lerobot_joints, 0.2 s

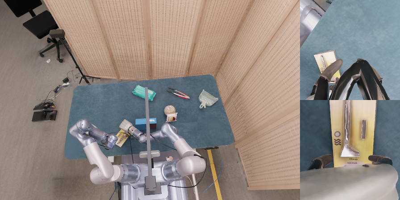R joints 98 -120 25 -61 -6 41 -74, 365 176 37, -12 12 -99, 64 77 1, 72, tips -9 79 133, -20 141 144, -23 82 89, -39 73 79, -55 74 71. L joints -77 -64 -2 -128 -49 99 39, 302 403 187, 5 -8 -100, 74 67 -1, 29, tips 22 90 118, 45 118 139, 34 79 81, 48 76 68, 58 79 49. Camera -107 -15 1403, 48 -2 -88, -8 -100 -2
{"right_j1.pos": 97.8, "right_j2.pos": -120.2, "right_j3.pos": 25.4, "right_j4.pos": -60.7, "right_j5.pos": -5.7, "right_j6.pos": 40.5, "right_j7.pos": -74.1, "right_grip.pos": 75, "right_thumb_x.pos": -8.8, "right_thumb_y.pos": 78.8, "right_thumb_z.pos": 133.0, "right_index_x.pos": -20.5, "right_index_y.pos": 140.8, "right_index_z.pos": 144.2, "right_middle_x.pos": -22.9, "right_middle_y.pos": 81.5, "right_middle_z.pos": 88.7, "right_ring_x.pos": -39.1, "right_ring_y.pos": 72.9, "right_ring_z.pos": 79.5, "right_little_x.pos": -55.3, "right_little_y.pos": 73.7, "right_little_z.pos": 70.7, "left_j1.pos": -77.2, "left_j2.pos": -64.0, "left_j3.pos": -1.6, "left_j4.pos": -127.5, "left_j5.pos": -48.7, "left_j6.pos": 98.5, "left_j7.pos": 39.2, "left_grip.pos": 30, "left_thumb_x.pos": 22.5, "left_thumb_y.pos": 89.6, "left_thumb_z.pos": 117.8, "left_index_x.pos": 45.1, "left_index_y.pos": 117.5, "left_index_z.pos": 138.5, "left_middle_x.pos": 34.1, "left_middle_y.pos": 79.2, "left_middle_z.pos": 81.2, "left_ring_x.pos": 47.9, "left_ring_y.pos": 75.7, "left_ring_z.pos": 67.9, "left_little_x.pos": 57.7, "left_little_y.pos": 78.6, "left_little_z.pos": 49.4}

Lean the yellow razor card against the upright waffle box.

{"right_j1.pos": 98.4, "right_j2.pos": -120.8, "right_j3.pos": 23.4, "right_j4.pos": -59.3, "right_j5.pos": -6.2, "right_j6.pos": 39.7, "right_j7.pos": -70.8, "right_grip.pos": 71, "right_thumb_x.pos": -8.8, "right_thumb_y.pos": 78.7, "right_thumb_z.pos": 133.1, "right_index_x.pos": -20.5, "right_index_y.pos": 140.8, "right_index_z.pos": 144.2, "right_middle_x.pos": -22.9, "right_middle_y.pos": 81.5, "right_middle_z.pos": 88.7, "right_ring_x.pos": -39.1, "right_ring_y.pos": 72.9, "right_ring_z.pos": 79.4, "right_little_x.pos": -55.3, "right_little_y.pos": 73.7, "right_little_z.pos": 70.7, "left_j1.pos": -77.2, "left_j2.pos": -64.0, "left_j3.pos": -1.6, "left_j4.pos": -127.5, "left_j5.pos": -48.7, "left_j6.pos": 98.5, "left_j7.pos": 39.2, "left_grip.pos": 37, "left_thumb_x.pos": 22.5, "left_thumb_y.pos": 89.6, "left_thumb_z.pos": 117.7, "left_index_x.pos": 45.0, "left_index_y.pos": 117.2, "left_index_z.pos": 138.5, "left_middle_x.pos": 34.1, "left_middle_y.pos": 79.2, "left_middle_z.pos": 81.2, "left_ring_x.pos": 47.9, "left_ring_y.pos": 75.7, "left_ring_z.pos": 67.9, "left_little_x.pos": 57.7, "left_little_y.pos": 78.6, "left_little_z.pos": 49.4}
